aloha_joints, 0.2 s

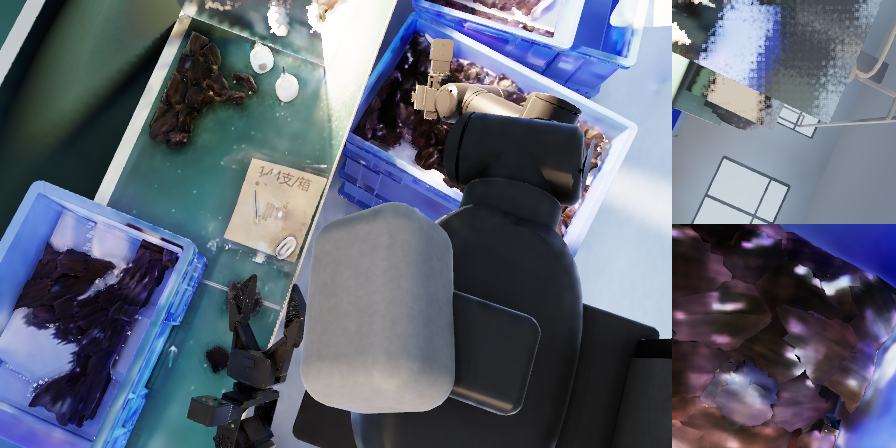R joints 18 -27 -16 -56 -77 12 -25, 120 -642 -238, 12 -44 -89, -97 -25 0, 21. L joints 15 39 -28 -116 47 0 -49, 256 -35 206, 14 -97 20, -91 -4 41, 73. Camera 129 35 1084, 7 -21 -98, -94 -33 0
[0.255, 0.677, -0.481, -2.025, 0.827, 0.003, -0.853, 0.79, 0.318, -0.473, -0.275, -0.972, -1.349, 0.215, -0.437, 0.22]

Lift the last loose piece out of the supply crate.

[0.255, 0.677, -0.481, -2.025, 0.827, 0.003, -0.853, 0.79, 0.192, -0.492, -0.231, -0.750, -1.302, 0.189, -0.328, 0.21]
